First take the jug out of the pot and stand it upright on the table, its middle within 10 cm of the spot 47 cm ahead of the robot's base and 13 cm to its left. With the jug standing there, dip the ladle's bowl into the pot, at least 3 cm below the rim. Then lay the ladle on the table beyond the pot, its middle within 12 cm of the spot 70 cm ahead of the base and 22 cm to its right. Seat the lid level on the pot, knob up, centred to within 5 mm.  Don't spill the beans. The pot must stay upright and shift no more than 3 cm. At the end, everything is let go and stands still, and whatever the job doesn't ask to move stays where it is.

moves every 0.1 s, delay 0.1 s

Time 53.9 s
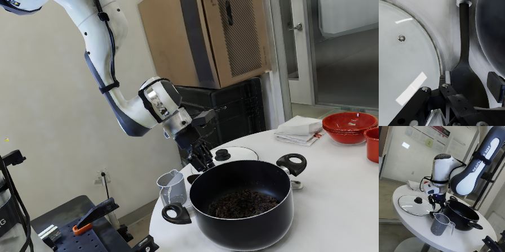C519 R496606425538589474472484405051e431452395

R487500504512503506528
R488501505512503506526
R488501505512503506526
R488501504512503507519
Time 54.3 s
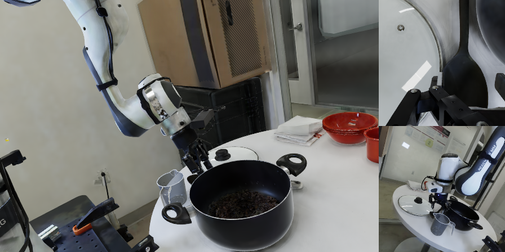C519 R493606425533592481472491405064e433450392

R489501504512503507510
R493501503509502505500
R496500502506501503500
R498500502504501502500
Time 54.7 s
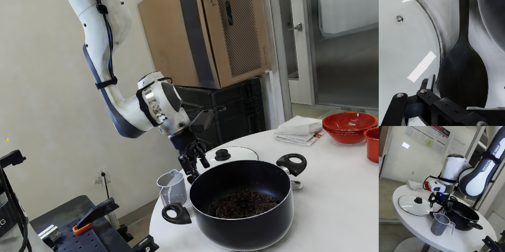C519 R489606426528595489470497405084e436448389

R499501503504501501500
R499501503503501501500
R500502503503501501500
R501502501
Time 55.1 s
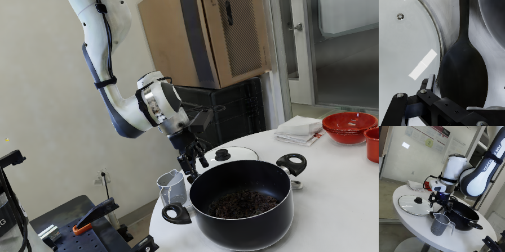C519 R489606426527596491470499405084e436448389

R502502501
R502502500
R502502500
R501502500
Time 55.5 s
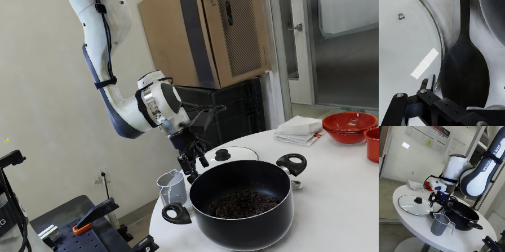C519 R489606426526596492469500405084e437448388

R501502500
R501502500
R501502500
R500502500
R500502501
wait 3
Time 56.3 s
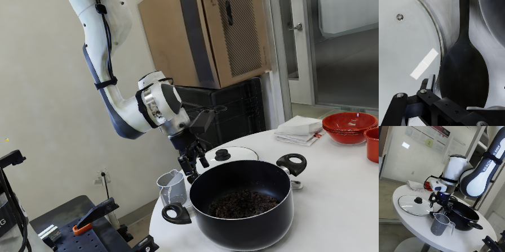C519 R489606426526596492469500405084e437448389

hold
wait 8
R500504499
R500508499
R500512499500499500500
